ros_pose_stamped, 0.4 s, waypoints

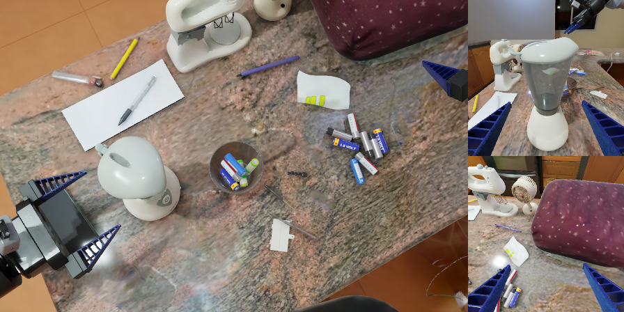R 434 -412 218, 74 31 -60, 38 -92 -2, 103. L 355 182 147, 35 -94 -3, -94 -35 0, 102. Camera 180 7 886, 25 -7 -97, -26 -96 0
right_pose: {position: {x: 0.4339, y: -0.4121, z: 0.2182}, orientation: {x: -0.878, y: -0.170, z: -0.437, w: 0.094}}
right_gripper: {position: 0.1034}
left_pose: {position: {x: 0.3551, y: 0.1820, z: 0.1473}, orientation: {x: 0.590, y: -0.409, z: 0.571, w: 0.398}}
left_gripper: {position: 0.1025}

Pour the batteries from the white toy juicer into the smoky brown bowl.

finished: true
